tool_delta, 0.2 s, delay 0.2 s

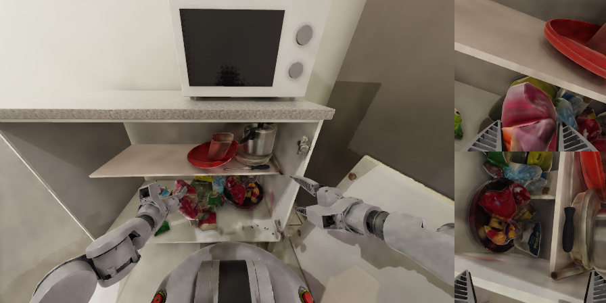R 276 401 356, -21 53 82, -13 -85 52, 119. L -227 466 424, 2 44 90, 94 -31 13, 55. Base. Camera 813, 0 51 86, 100 0 0

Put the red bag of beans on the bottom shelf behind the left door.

R500500500500500500501 L517346464526507494463 B500500500
